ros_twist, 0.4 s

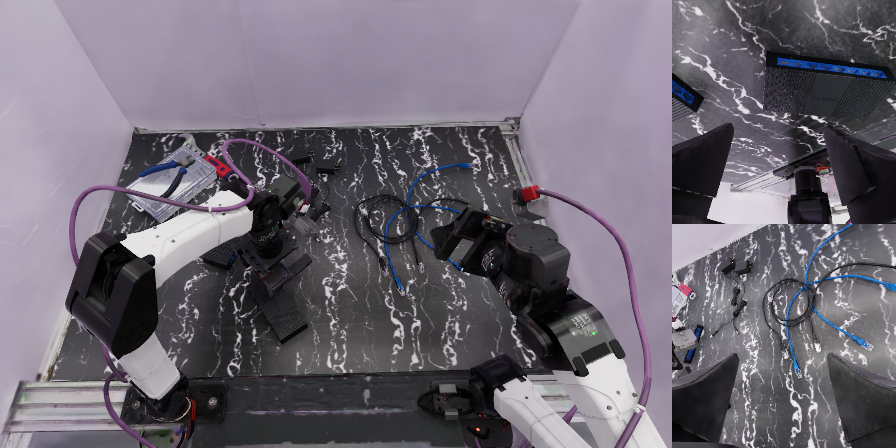R 228 -235 249, 91 12 -39, -5 -91 -40, 86. L 236 139 82, 1 -2 -100, -74 -67 0, 86. Camera -117 -14 843, 53 -1 -84, -2 -100 0

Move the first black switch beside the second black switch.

right_twist: {linear: {x: 0.000, y: 0.000, z: 0.000}, angular: {x: 0.00, y: 0.00, z: 0.00}}
right_gripper: {position: 0.086}
left_twist: {linear: {x: 0.117, y: 0.084, z: -0.005}, angular: {x: 0.01, y: -0.01, z: 0.41}}
left_gripper: {position: 0.086}
